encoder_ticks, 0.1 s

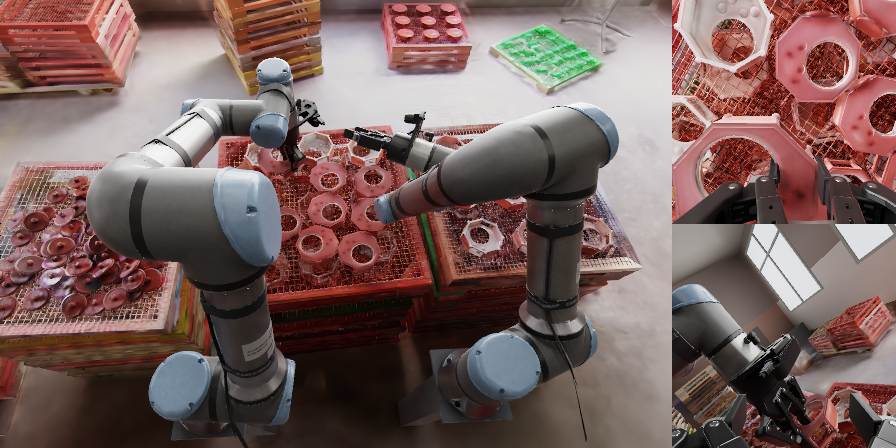R joints -70 -125 -117 62 132 37, 579 -51 280, 48 88 0, 70 -38 -61, 87. L joints -95 -110 -95 -63 89 49, 595 114 147, 3 -2 -100, -81 -58 -2, 35. Camera -123 26 954, 53 -3 -85, -6 -100 0
1250,625,722,2748,3549,2470,87,969,799,965,1331,3064,2603,35

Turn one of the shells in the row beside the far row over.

1250,625,722,2748,3549,2471,87,1033,825,1179,980,2869,2673,0
